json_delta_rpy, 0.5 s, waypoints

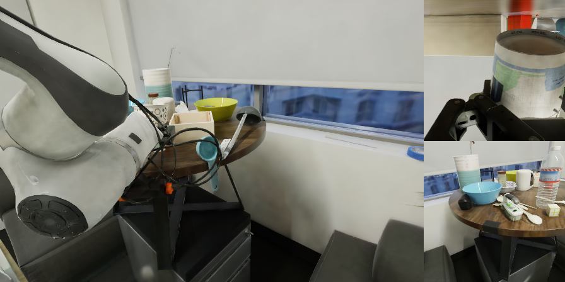R 411 -151 82, 85 52 -2, -52 85 1, 73. Camera 72 -587 246, 74 55 -37, 58 -81 -5

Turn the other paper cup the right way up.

{"arm": {"position": {"x": -13.0, "y": -9.9, "z": -28.6}, "rotation": {"roll": -0.6, "pitch": 0.5, "yaw": 0.0}, "grip": 0.83}}
